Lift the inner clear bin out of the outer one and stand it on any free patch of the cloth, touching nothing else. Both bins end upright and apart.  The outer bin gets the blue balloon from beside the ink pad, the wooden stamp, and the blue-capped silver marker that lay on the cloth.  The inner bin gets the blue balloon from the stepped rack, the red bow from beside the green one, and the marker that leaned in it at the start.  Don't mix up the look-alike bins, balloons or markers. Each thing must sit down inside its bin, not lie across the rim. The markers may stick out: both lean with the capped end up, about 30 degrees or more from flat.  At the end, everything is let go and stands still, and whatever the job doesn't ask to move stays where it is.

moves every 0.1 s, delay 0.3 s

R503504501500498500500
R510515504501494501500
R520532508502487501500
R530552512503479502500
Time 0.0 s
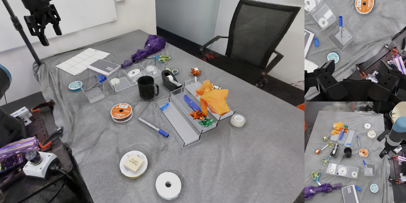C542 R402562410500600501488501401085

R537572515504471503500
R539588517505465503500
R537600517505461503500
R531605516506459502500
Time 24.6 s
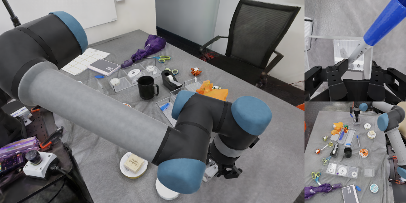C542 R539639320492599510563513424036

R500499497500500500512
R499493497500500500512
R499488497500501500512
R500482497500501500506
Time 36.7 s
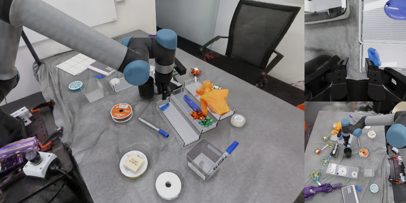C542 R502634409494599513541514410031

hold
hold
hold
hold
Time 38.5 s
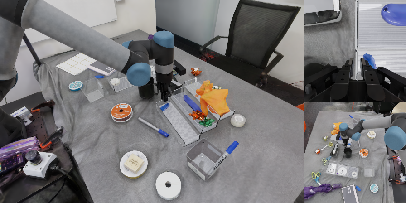C542 R505639409500600500541500409014

R498507503
R497505503
R497504503
R498503501500500501507
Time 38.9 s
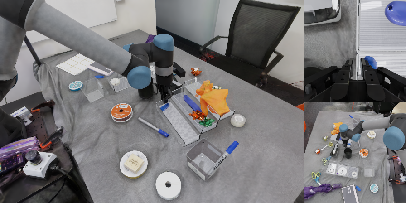C542 R505642409500600500541500409014

R499503499500500501507
R501502497500500500514
R502501495500500500514
R503500494500500500517
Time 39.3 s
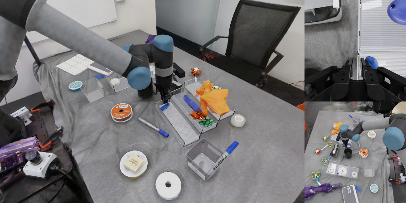C542 R505643409500600500541500409014

R504500493500500500514
R504500492500500500516
R505500491500500500513
R504499492500500500510
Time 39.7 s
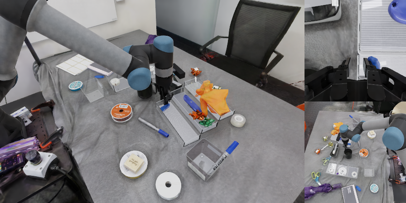C542 R505643409500600500541500409026

R504499493500500500507
R503493496
R502488497
R502482498
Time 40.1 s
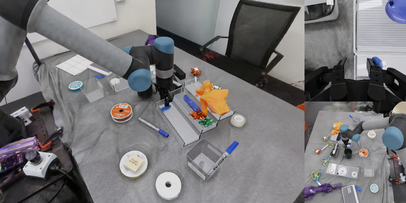C542 R505644408499600500541500409039

R502477498
R503472498
R503473498
R504477493
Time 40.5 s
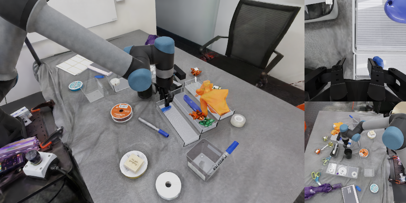C542 R505643408499600500542501409041

R505482489
R505486486
R505489484
R505490484
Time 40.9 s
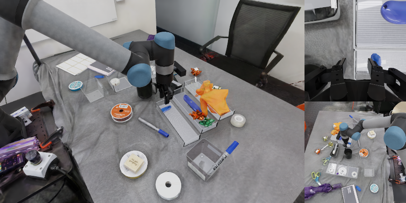C542 R505639408499600500542501409041

R505491484
R504492485
R504492486
R503492487
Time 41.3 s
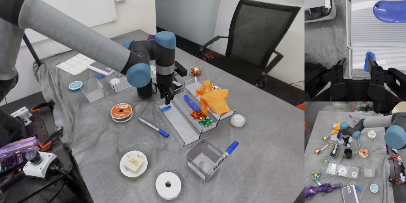C542 R505638405499600500542501409041

R503492488
R503493489
R503493490
R503493490
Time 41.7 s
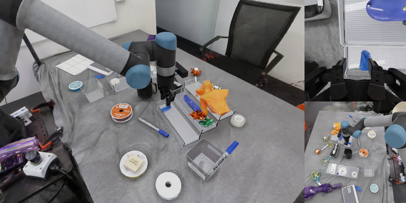C542 R506637402499600500542501409041

R503493491
R503493492
R503493492
R503493492
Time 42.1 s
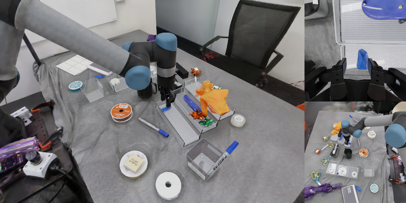C542 R506637400499600500542501409041

R502493493
R502494493
R501495495
R501493496
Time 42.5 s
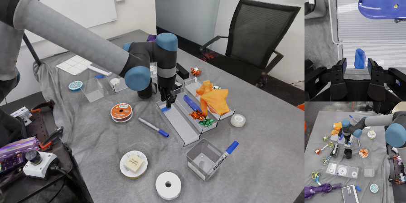C542 R506637399499600500542501409041

R501491497
R501491498
R501492498
R501493499
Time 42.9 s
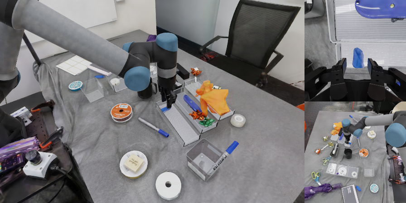C542 R507636398499600500541500409041

R502494499
R502495499
R502496499
R501498499
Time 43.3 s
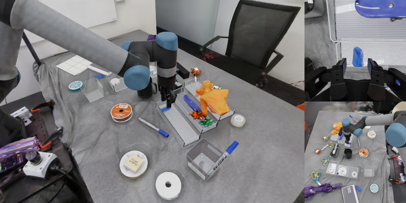C542 R506635398499600500541501409041

hold
hold
hold
hold
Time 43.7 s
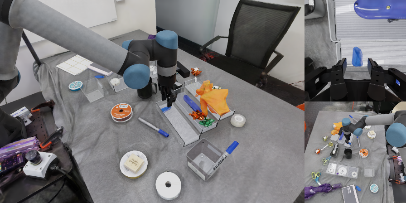C542 R507634397499600500541500409041

R499504500500493500500
R498507500500487500500
R497513500500487500500
R497519500500490500500
R498524500500493500500
R498527500500497501500
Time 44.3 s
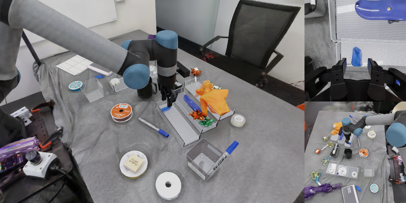C542 R507634397500600500545500411041

R498529500
R498525500
R497520500
R497516500
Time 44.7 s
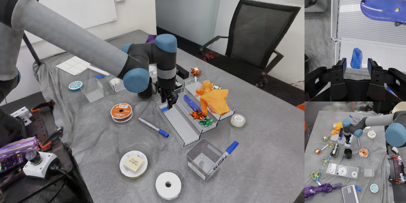C542 R507638397501600500551500414041

R497512500
R497510500
R498508500
R498507500
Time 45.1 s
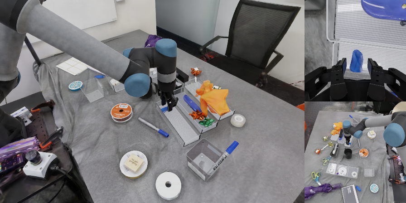C542 R507641397500600500551500414041

R498506500500500501460
R498504500500500500460
R499502500500500500460
hold
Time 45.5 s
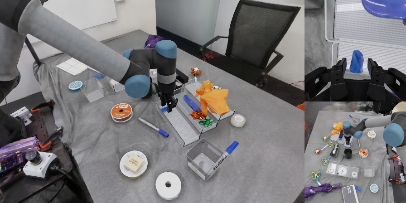C542 R507643397500600500551500414041

R500499500500500500467
R500499501500500500482
R500499501500500500481
R500499500500500500481
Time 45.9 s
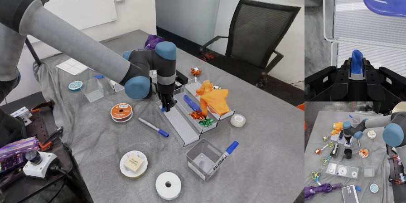C542 R506644397500600500551500414018

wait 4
R501493500
R501487500
R501481500
R501476501
R502473501
R502474500
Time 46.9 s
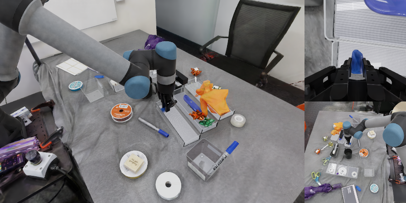C542 R506643397499600500551501414018

R502473500
R502473500
R502472500
R502472501
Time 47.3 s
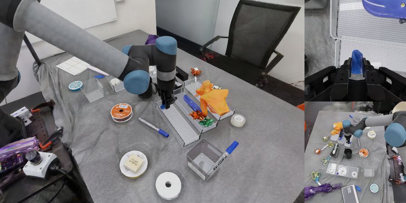C542 R506638397499600500551501414018

R502471501
R502473500
R502473500
R502473500
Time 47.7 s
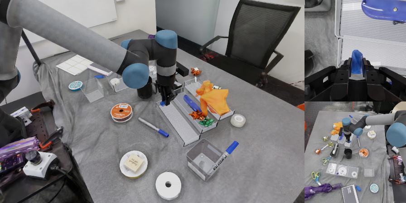C542 R506633397499600500551501414018

R502472501
R502471501
R502471500
R501473500
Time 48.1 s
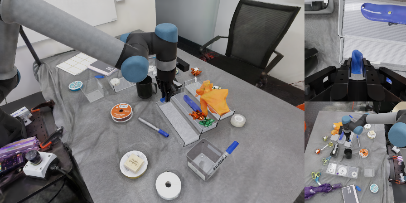C542 R506627397499600500551501414018

R501479500
R501485500
R502490501
R502493501
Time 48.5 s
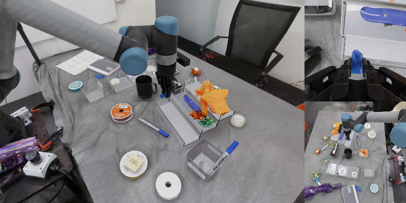C542 R506621397499600500551501414018

R502495500
R501497500
hold
hold
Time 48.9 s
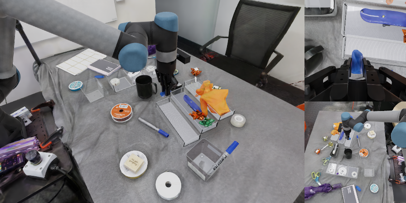C542 R506619397499600500551501414018

hold
hold
hold
R509502487500504500490
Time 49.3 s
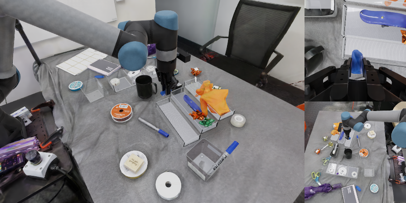C542 R506618397500600500551500414018

R532503451500514500490
R559506400500528500490
R554507406500526500490
R566510363500536501490
R548510392500528501490
R550513360500535501490
R535511391500527501490
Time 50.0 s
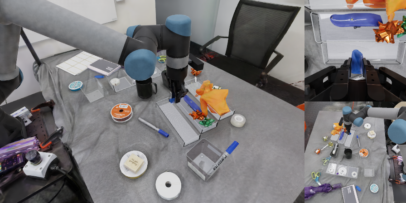C542 R517618381501600500537500407018

R532513376500530501490
R524513390500526501490
R516511416500519501490
R509509444501513501490
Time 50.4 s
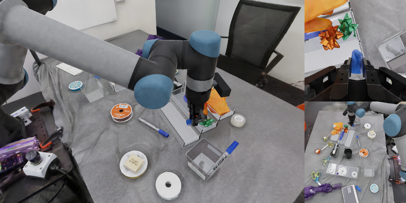C542 R529619352501600500512500401018

R503508468501507501490
R501507484501504501490
R499506492
R499506496
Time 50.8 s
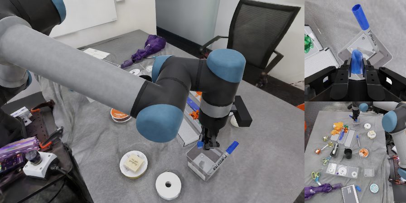C542 R534621330501600500495500400018

R499505498
R499504500
R500502501
hold
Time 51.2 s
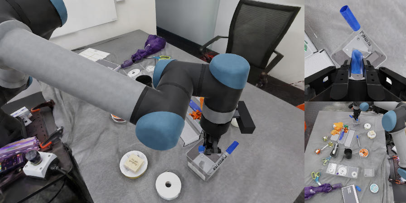C542 R534622327500600500492500400018

hold
hold
hold
hold
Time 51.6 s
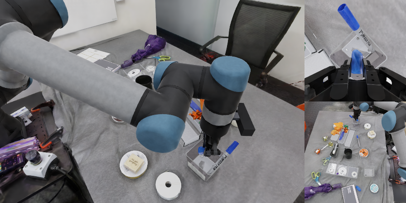C542 R534623327500600501492501400018

R501517501
R500550501
R500567501
R499560501
R499544501
R499526501
R499514501
R499508501
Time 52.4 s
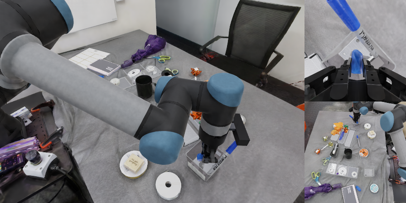C542 R534634327500600500492500400018

R499505501
R499503501
R499502501
hold
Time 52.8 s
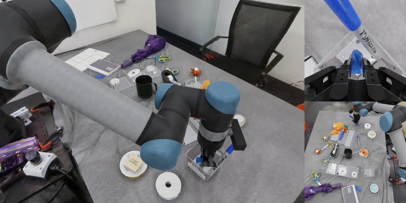C542 R534639327500600500492500400018

hold
hold
R500499500500501500514
R500499500500501500512
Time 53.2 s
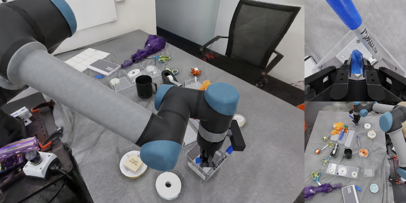C542 R534640327500600501492500400018

R500499500500501500512
R500499500500501500512
R500499500500500500512
hold
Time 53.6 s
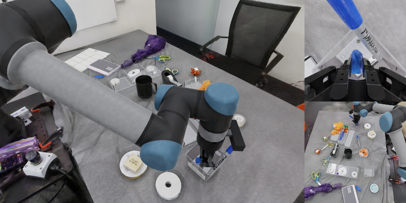C542 R534640328500600501492501400018

R500493500
R500487500
R501481500
R501476499
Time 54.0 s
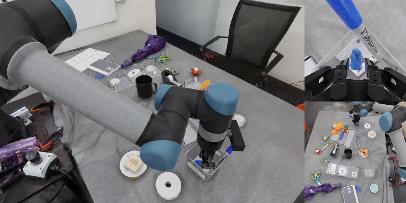C542 R534640328500600501491501400030

R502476499
R502474499
R502473499
R502472499
